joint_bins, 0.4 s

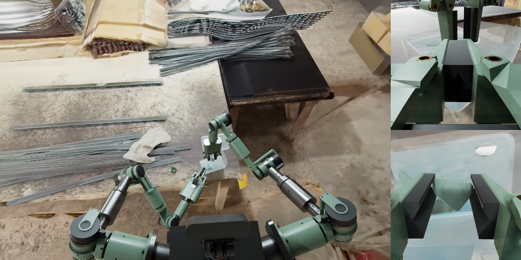R joints 159 -102 -99 -49 15 114 29, 498 -60 65, -1 -1 -100, 11 -99 1, 28. L joints 24 92 49 -99 27 104 -138, 415 -3 79, 85 -51 -12, -51 -86 1, 0. Camera -117 48 1321, 55 -1 -84, -6 -100 -2

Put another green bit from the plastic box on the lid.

135 128 130 126 129 136 129 76 129 129 129 131 130 130 126 0
